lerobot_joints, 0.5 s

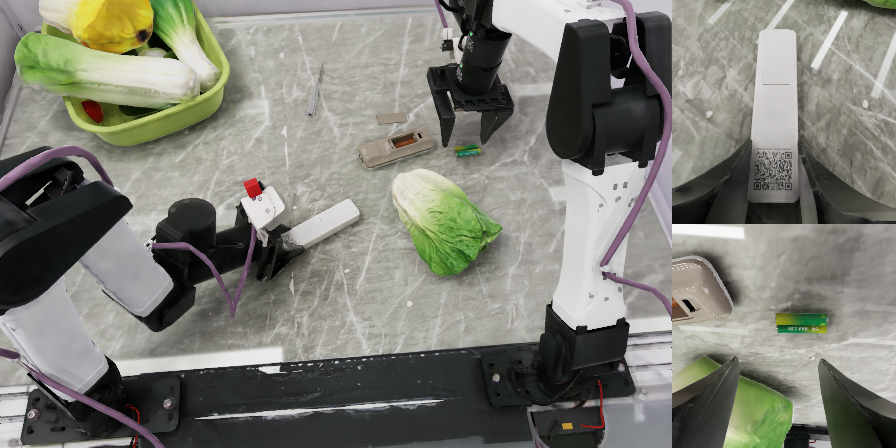R joints 6 127 104 -67 -2 4, 395 -248 52, 1 4 -100, 7 -100 -4, 65. L joints -40 103 13 71 22 7, 233 47 23, 45 -84 -31, -88 -47 0, 35. Camera -130 9 715, 48 -4 -87, -8 -100 0
{"right_j1.pos": 6.5, "right_j2.pos": 127.4, "right_j3.pos": 104.5, "right_j4.pos": -67.2, "right_j5.pos": -2.3, "right_j6.pos": 3.6, "right_grip.pos": 76, "left_j1.pos": -39.6, "left_j2.pos": 103.4, "left_j3.pos": 12.7, "left_j4.pos": 71.0, "left_j5.pos": 22.4, "left_j6.pos": 7.2, "left_grip.pos": 41}

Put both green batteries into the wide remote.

{"right_j1.pos": 5.1, "right_j2.pos": 131.6, "right_j3.pos": 105.9, "right_j4.pos": -65.9, "right_j5.pos": -0.1, "right_j6.pos": 1.9, "right_grip.pos": 77, "left_j1.pos": -40.1, "left_j2.pos": 104.3, "left_j3.pos": 12.8, "left_j4.pos": 71.8, "left_j5.pos": 23.3, "left_j6.pos": 7.2, "left_grip.pos": 23}
